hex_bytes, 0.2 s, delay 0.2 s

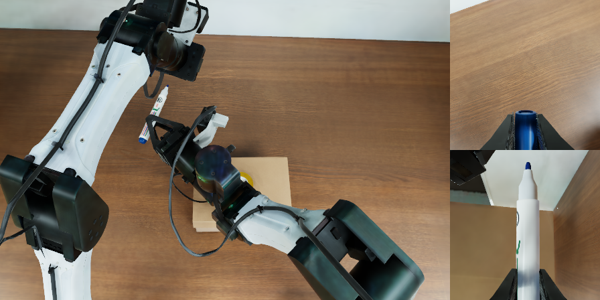R -123 613 325, -68 3 73, 8 100 4, 16. L -64 605 461, 20 85 49, 92 0 -38, 15. Camera 811, 2 91 40, 100 -2 0

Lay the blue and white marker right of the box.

7E87F9802800800800FFF846802818812802806FFF
